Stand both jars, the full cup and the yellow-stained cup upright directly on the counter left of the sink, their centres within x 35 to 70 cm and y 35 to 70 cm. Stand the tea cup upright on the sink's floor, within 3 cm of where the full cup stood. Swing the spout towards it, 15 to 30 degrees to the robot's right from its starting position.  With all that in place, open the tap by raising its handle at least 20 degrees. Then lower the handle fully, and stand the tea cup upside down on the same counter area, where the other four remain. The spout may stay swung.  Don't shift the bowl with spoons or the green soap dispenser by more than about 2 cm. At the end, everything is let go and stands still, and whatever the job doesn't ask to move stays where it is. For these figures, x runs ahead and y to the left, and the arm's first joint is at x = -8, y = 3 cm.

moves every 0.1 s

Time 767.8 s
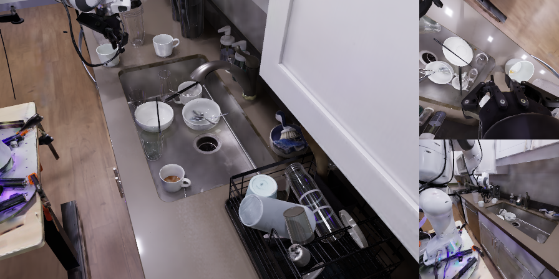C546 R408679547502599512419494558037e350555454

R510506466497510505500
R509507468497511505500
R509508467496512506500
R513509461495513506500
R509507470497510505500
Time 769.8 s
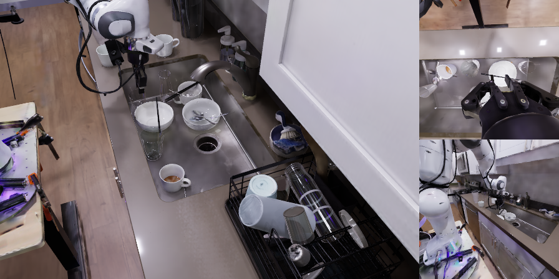C546 R435691497490599494465502593037e359557447

R516517482500511508500
R516519481500512508500
R517520479500513509500
R520521474500514509500
R516519483501511508500
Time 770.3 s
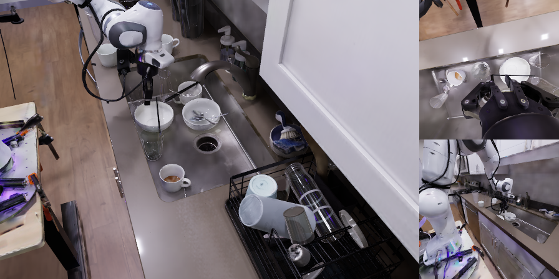C546 R443695485484598492479504598037e365561445

R517520482501512508500
R518521480501513509500
R521522476501515509500
R517519483502511508500
R518521482502512508500
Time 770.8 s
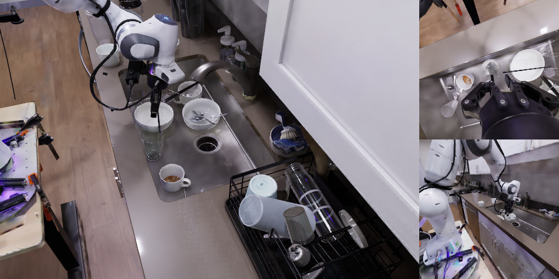C546 R450699473478597493494506600037e372566443

R519522481502513509500
R522524477502515510500
R518521484503511508500
R520523483503512508500
R521524482503513509500
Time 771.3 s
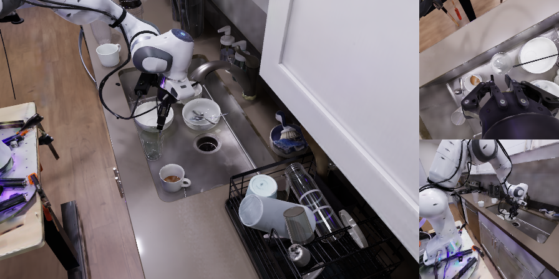C546 R456703463472596495507507599037e378572441

R524525478503515510500
R520522485504512508500
R522524484504512508500
R523525483504513509500
R526526480504515509500
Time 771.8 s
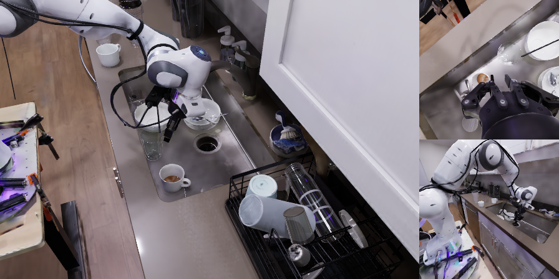C546 R464708451465594499523510597037e386582438

R521523487505512507500
R522525487505512507500
R520525488505512508500
R520525489505512508500
R519525490506511507500
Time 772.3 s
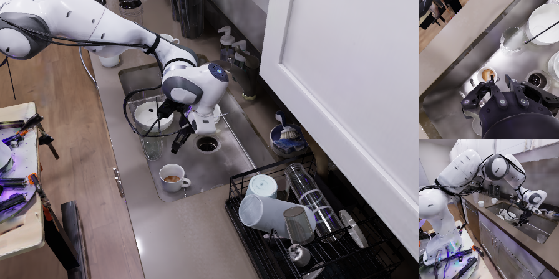C546 R471713442459591504536512592037e393593434

R516523494506509505500
R513522497506508505500
R510520500506507505500
R507519502506506504500
R506518503506505504500
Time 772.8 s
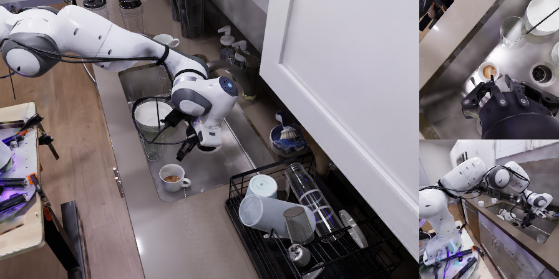C546 R476717438457590508543513589037e396603431

R504518502506505504500
R504517502506505504500
R504517502506505504500
R503516503506505503500
R501514505506504503500
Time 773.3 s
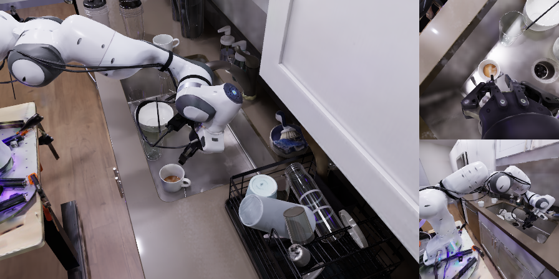C546 R477719436456589510546513588037e398608429

R500512506506503502500
R499510507506502502500
R498509508506502502500
R497510508506502502500
R498509506505501502500
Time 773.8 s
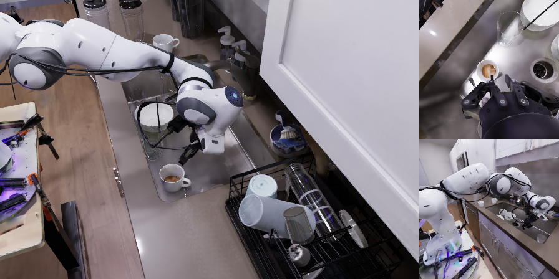C546 R477721437455589513548512587037e398610429

R499507503504500501500
R500504502
R500500502
R500498502
R500497501
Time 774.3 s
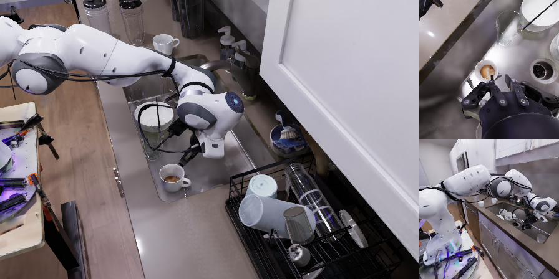C546 R477722438455588515548510587037e399613428

R499498501
hold
hold
R498499499
R498499499
R498499499
R498499499
R498499499
R498499499
R498499499
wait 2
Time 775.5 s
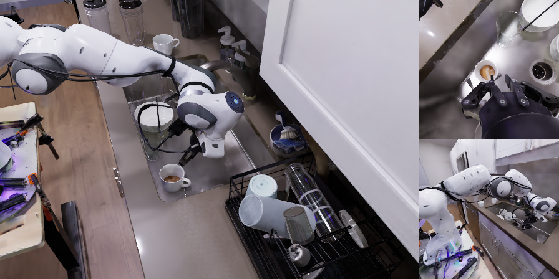C546 R477722438454588516548509587037e399613428

hold
hold
hold
hold
hold
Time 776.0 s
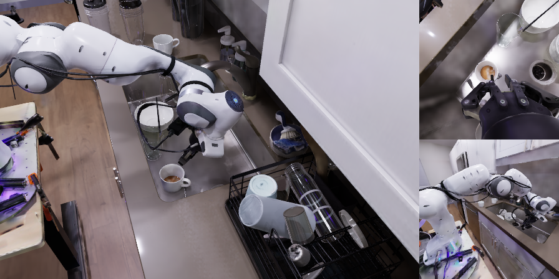C546 R477721438454588516548509587037e398612428

R501502499
R502502499
R497511502
R491521504
R488528505
R487528507
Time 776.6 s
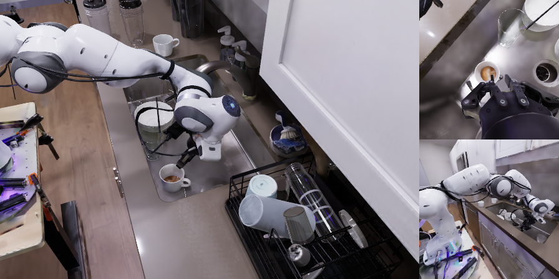C546 R474727438454587515548510587037e398612428

R491520507
R493516507
R495513506
R496512506
R498509505
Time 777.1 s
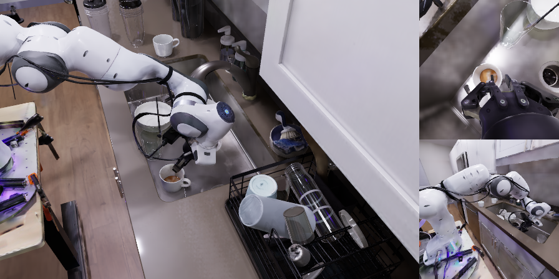C546 R470733439454587515548510587037e398612429

R498508505
R499507505
R499508505
R498509505
R499509505
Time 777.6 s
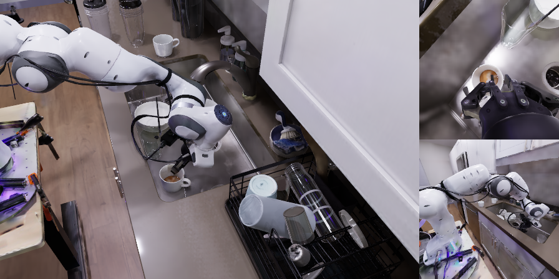C546 R469736439454587515548510587037e398612429

R500506505
R502504505
R503502505
R503502505
R503502504500501499464
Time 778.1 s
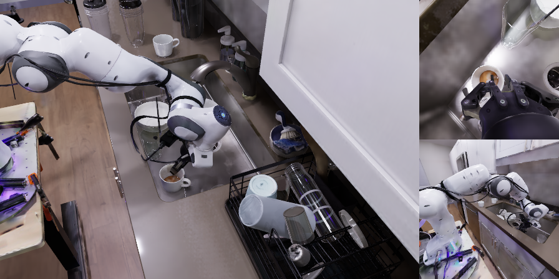C546 R468736440454587515547510587035e398612429

R503502504500501499464
R503502504500501499467
R502501503500501500477
R501501502500501500487
R500502500500501500494
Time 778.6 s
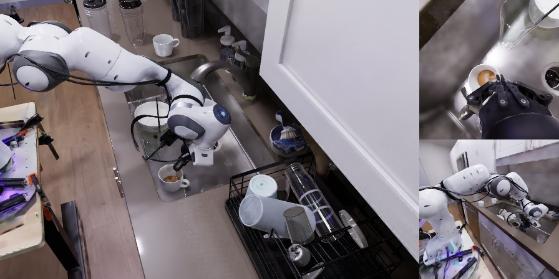C546 R469736441455588515547510588006e398612430

R500502500500501500495
R500502500500501500495
hold
hold
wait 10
R500490500
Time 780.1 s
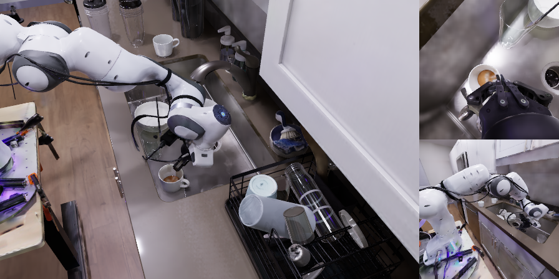C546 R469736441455588516548510587006e398611430

R500478500
R504472504500508500495
R508466508500515500495
R514465514500521501495
R519467517500524501495
R522472519500526501495
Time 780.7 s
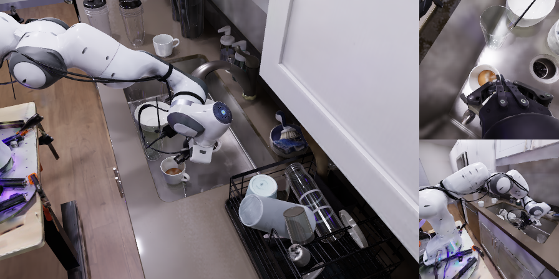C546 R473732446459588525566509574006e398609429

R524476521499527501495
R526480522500527501495
R528481524500527501495
R529483526500526500495
R529484527500526500495
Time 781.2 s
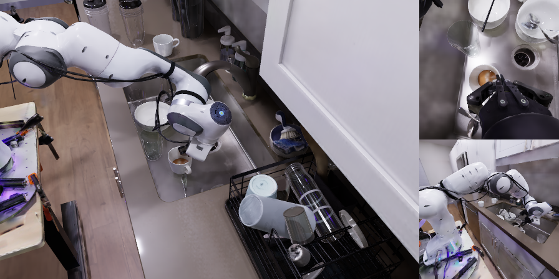C546 R482730454471588537588510546006e398609430

R529487528500526500495
R528490528501526501495
R525495526501526501495
R524499525501526501495
R517498518501518501495
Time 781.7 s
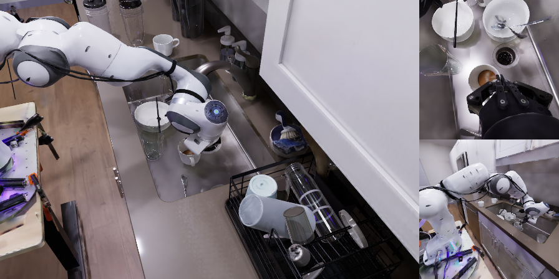C546 R491731462486588544599510513006e398610432

R511502513501512501495
R507503509502509500495
R506502507502507500495
R505502507502504500495
R504500507
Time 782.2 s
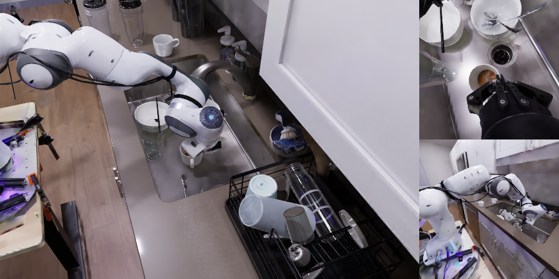C546 R492737463490589545599510502006e398612433

R505498508
R506494508
R507494508
R507497508
R507500508
R507502508
R507502508
R507502508
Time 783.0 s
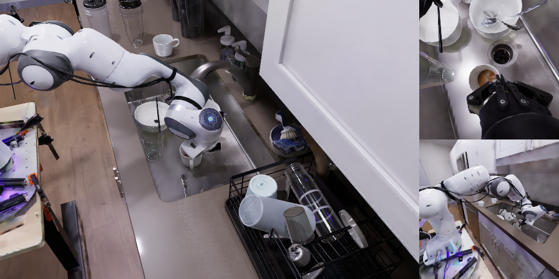C546 R492738463490589545599510501006e398613433

R506501507
R506501507
R506501507
R506501507
R505501506
R505501505
R503501504
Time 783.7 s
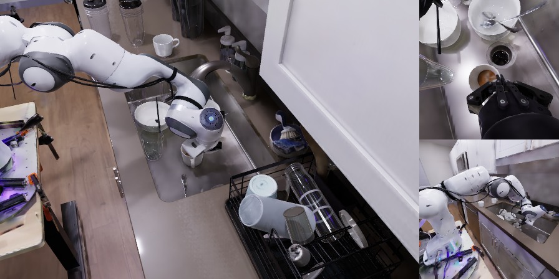C546 R493738465491588546600510501006e399614433

R502501502
hold
hold
hold
R498501500
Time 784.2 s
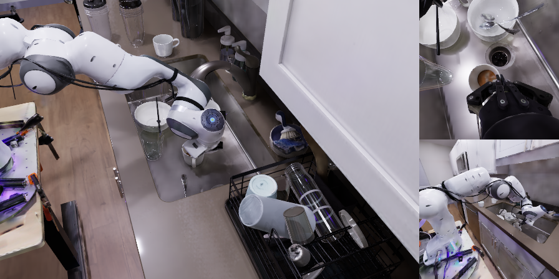C546 R494738465491588547600510501006e399616433

R498501500
R498501500
R498501499
R497501499499499501531
R497501499499499501531
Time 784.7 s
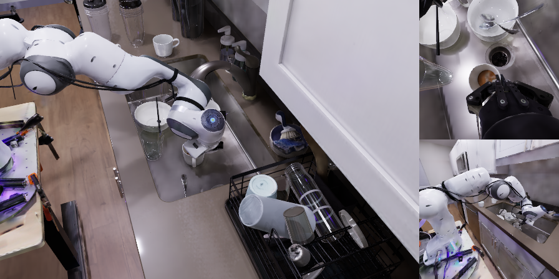C546 R494739465491588548600510501013e399616433

R497501499499499501528
R500497499499499500518
R502492499499499499509
R502491499
R500493499
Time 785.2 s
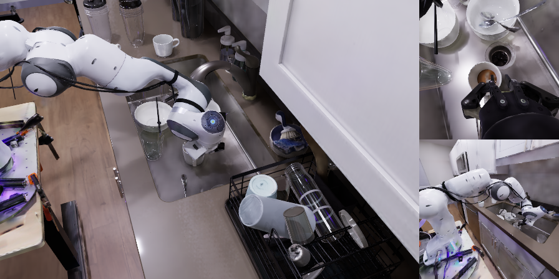C546 R494740465491588547600510501036e399617433

R498494499
R497496500
R496497500
R495498500
R495499499
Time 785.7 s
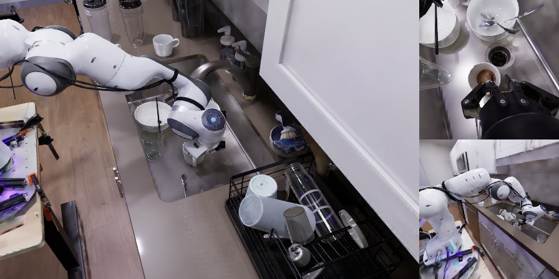C546 R494739465491588547600509502036e399616433

R496491494
R498482489
R500474485
R501469482
R500468481498496501500
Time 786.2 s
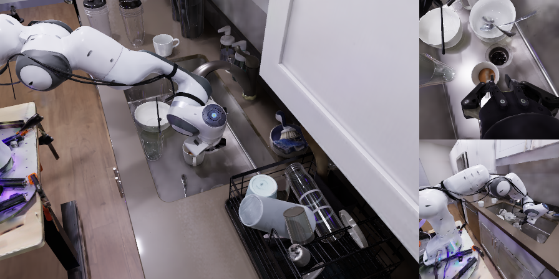C546 R495732462491588546600509502036e398612432

R499469481496491500500
R498464481493485499500
R499458482491481498500
R499453484490478497526
R500451487489476496526
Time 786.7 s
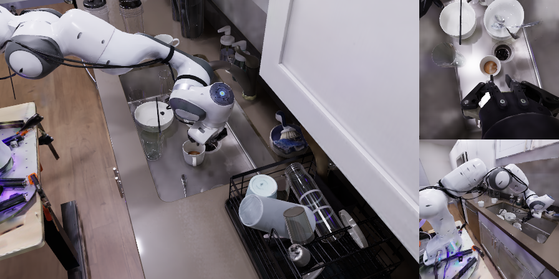C546 R494716455483592535597510521044e396603432

R500451491489475495523
R500452493489475494514
R499454495489475493500
R496455496490475493500
R494456497490474493500
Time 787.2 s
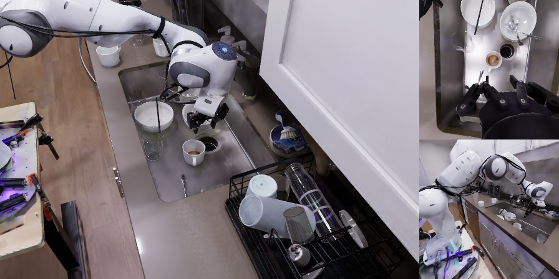C546 R494698453483597515587507548062e392592437

R492456498491474493500
R492456500491474492500
R492456502492475491500
R493457504493475490500
R495458506494474489500
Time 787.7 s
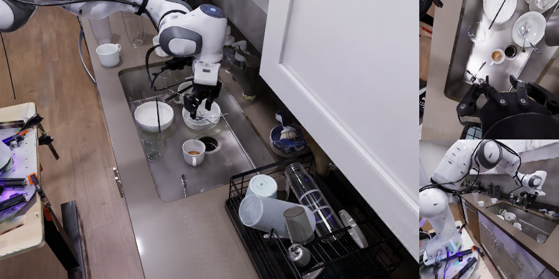C546 R492680454490599500569508572062e384579440

R496460508494474488500
R497461510495474487500
R497462513495474487500
R497462514496474486500
R498463517497474486500
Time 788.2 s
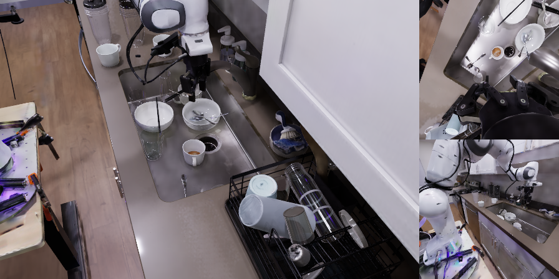C546 R490665458505599491545506589062e373567442

R499464519498474486500
R499465522498474486500
R500467525499474486500
R502470529500473485500
R503472532501473485500
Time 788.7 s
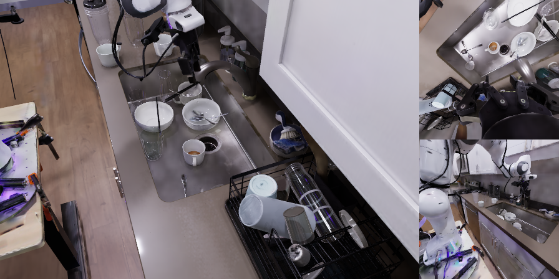C546 R489652466523597493516503599062e362558441

R505478535501473485500
R507482537502474485500
R510490539502474485500
R512495539503474485500
R516504537504474486500
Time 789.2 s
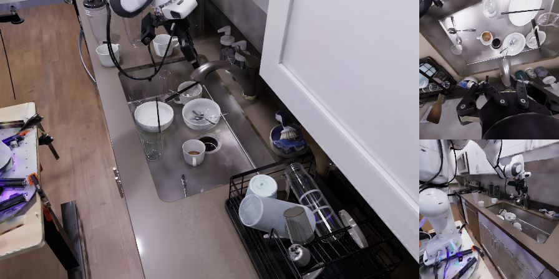C546 R489648479538592504484502599062e357555440

R518510533505475486500
R522517524505481489500
R526521516504488492500
R528522511504493495500
R528520511504496496500
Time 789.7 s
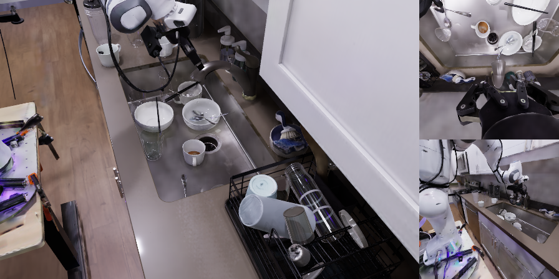C546 R491655485544589514466502594062e360556440

R526512510504497496500
R526508510504498496500
R526505510504499496500
R526505509503499496500
R527506509503499496500
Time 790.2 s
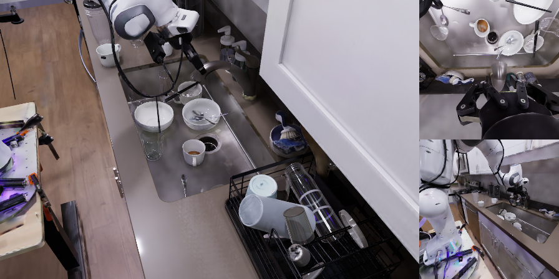C546 R493659486544589515465502594062e363559441

R527507509503499496500
R527507509503499496500
R526506509503499497500
R524504508503499497500
R523501508503499496500
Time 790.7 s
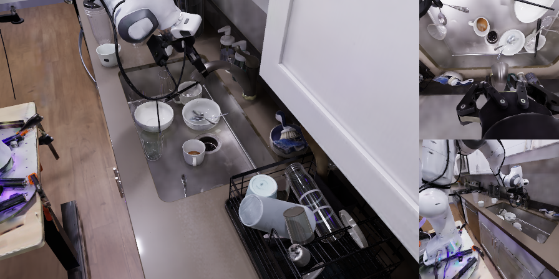C546 R495662487544589515465501594062e365560442

R522499507503499496500
R521499507503499496500
R520499507503499497500
R520499507503499497500
R518499506503499497500
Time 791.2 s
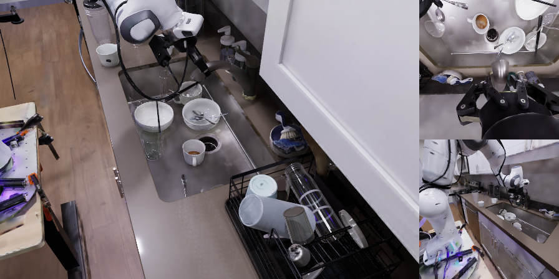C546 R497662488545588517464501593062e367561442

R514500504
R508500502
R503499501
R500498501
R498497500
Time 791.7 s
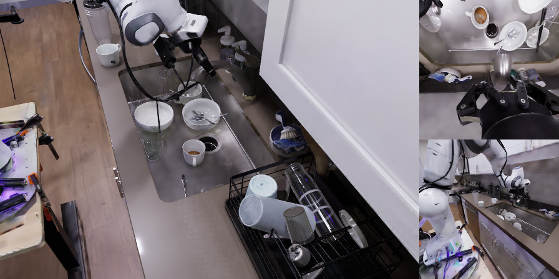C546 R501662489547587518464500593062e369563442

R497498500
R496499499
R496499499
R497499499
R496499499
R496499499
R497499499
R496499499
R496499499
R496500499
R497500499
R497500499
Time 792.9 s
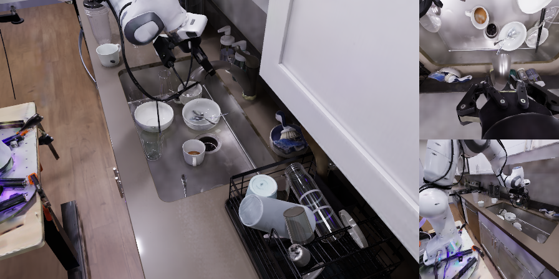C546 R500662489547587518464500593062e369563442

hold
hold
hold
hold
hold
R505500492500497500500
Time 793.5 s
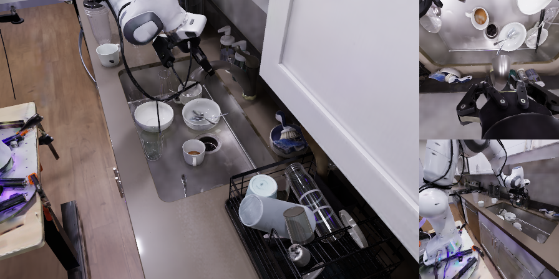C546 R500661489546587518464500593062e369563441

R508500484500493500500
R513500476500490500500
R516501473500488500500
R514502480500491501500
R516502484500491501500
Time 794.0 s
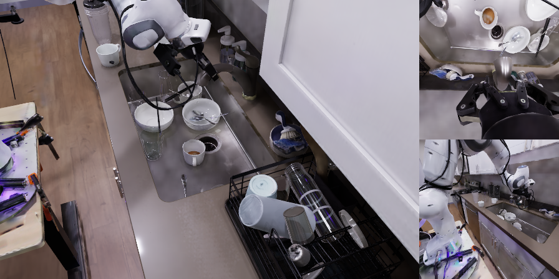C546 R502661480545587523454501589062e370563436

R517502489500492501500
R519503491501492501500
R519504493501494500500
R519504494501495500500
R519504495501495500500
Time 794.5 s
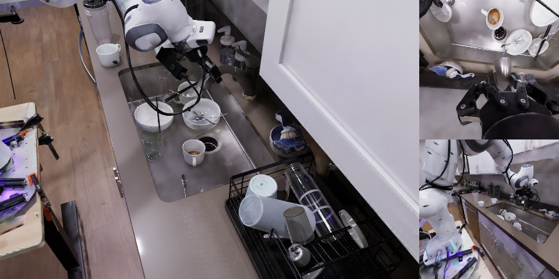C546 R504660476542587525447502584062e371564433

R519504495502495501500
R519504495502495501500
R520504494502496500500
R519504495502496500500
R517504497
